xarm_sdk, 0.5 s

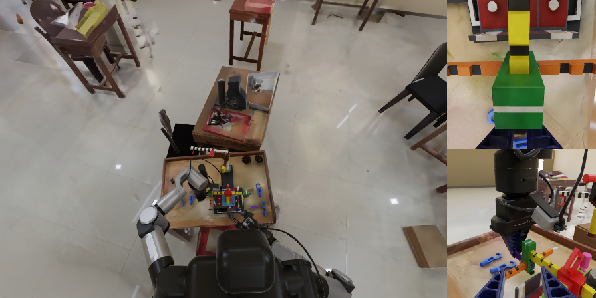R 312 -9 238, 67 75 -1, 75 -66 7, 36. L 442 149 116, 0 -9 -100, -100 4 0, 13. Camera 51 19 1338, 50 -1 -87, -4 -100 -2
right.set_servo_cartesian([311.8, -9.0, 238.0, 100.5, -86.0, 127.8])
right.set_gripper_position(292)
left.set_servo_cartesian([442.0, 148.8, 116.3, -180.0, -4.9, -92.1])
left.set_gripper_position(110)

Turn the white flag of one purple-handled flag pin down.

right.set_servo_cartesian([311.8, -9.0, 238.2, 101.4, -86.1, 127.1])
right.set_gripper_position(293)
left.set_servo_cartesian([441.2, 149.9, 114.9, -178.9, -4.9, -91.7])
left.set_gripper_position(0)
